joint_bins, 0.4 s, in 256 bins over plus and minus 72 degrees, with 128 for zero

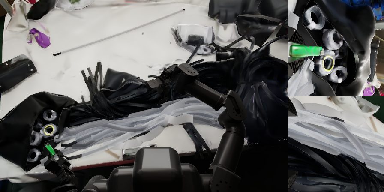R joints -93 -32 89 -85 -25 19 82, 476 -32 217, -23 36 -91, 85 53 0, 94. L joints 66 10 40 -144 54 16 32, 201 549 109, 64 62 -46, 69 -72 0, 23. Camera 43 50 1207, 42 -3 -91, -4 -100 1

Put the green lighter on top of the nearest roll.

128 128 128 128 128 128 128 255 130 131 126 135 133 118 137 32
